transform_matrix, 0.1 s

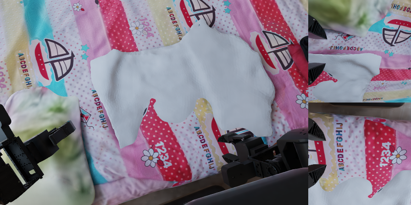R 202 -189 101, 38 24 -89, 92 -3 38, 45. L 384 229 221, 46 -37 -81, 1 -91 42, 45. Camera 160 54 929, 29 -10 -95, -34 -94 0
right matrix: -0.061 0.924 0.377 0.202 0.970 -0.034 0.240 -0.189 0.234 0.381 -0.894 0.101; gripper: 0.045
left matrix: 0.890 0.010 0.456 0.384 0.197 -0.910 -0.365 0.229 0.411 0.415 -0.812 0.221; gripper: 0.045

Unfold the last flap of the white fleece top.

right matrix: -0.006 0.940 0.342 0.255 0.970 -0.078 0.232 -0.203 0.245 0.333 -0.911 0.134; gripper: 0.046
left matrix: 0.890 0.011 0.456 0.384 0.199 -0.909 -0.366 0.229 0.411 0.416 -0.811 0.221; gripper: 0.046
